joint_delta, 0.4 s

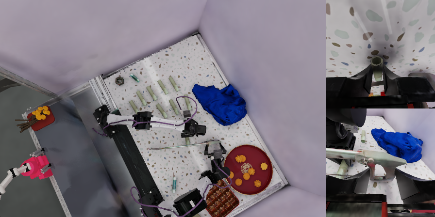R joints -1 120 59 46 -62 -22, 476 -165 95, 46 88 -12, 88 -44 16, 71. L joints -40 149 136 -76 -3 -105, 379 -43 14, 5 3 -100, 91 -41 3, 25. Camera 219 -13 1434, 9 13 -99, 84 -54 0

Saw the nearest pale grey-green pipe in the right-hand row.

R488534584429493436460 L500503498501494499475
